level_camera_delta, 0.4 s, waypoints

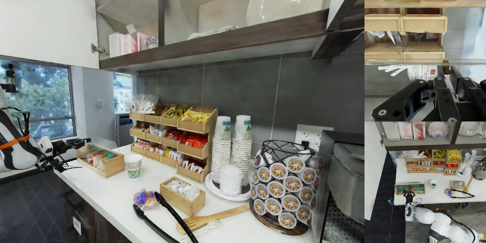R -538 258 821, 57 -6 82, -82 -1 57, 15. Camera 435, 0 16 99, 100 -2 0

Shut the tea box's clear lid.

R484543477494496503485
